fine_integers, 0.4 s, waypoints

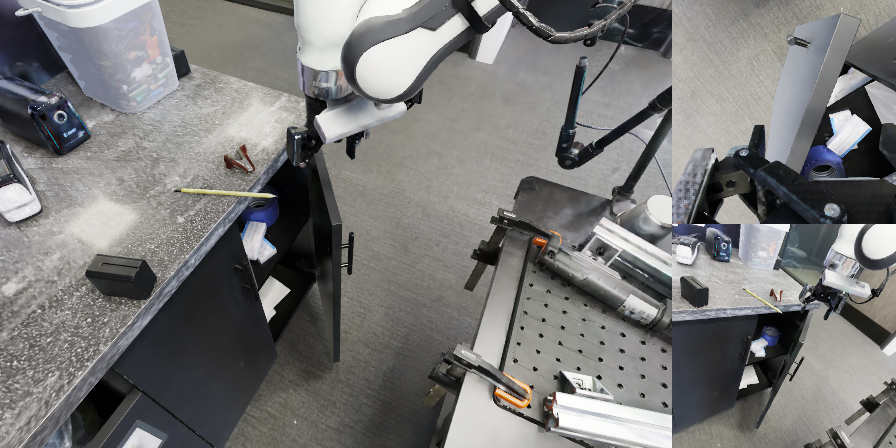R 674 -84 22, 0 0 -100, 52 85 0, 83. Camera 400 382 535, 30 -54 -79, -87 -49 0
67396,-8443,2187,8463,30212,4,8333

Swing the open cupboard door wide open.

67157,-8630,-3251,8452,30253,-45,8332
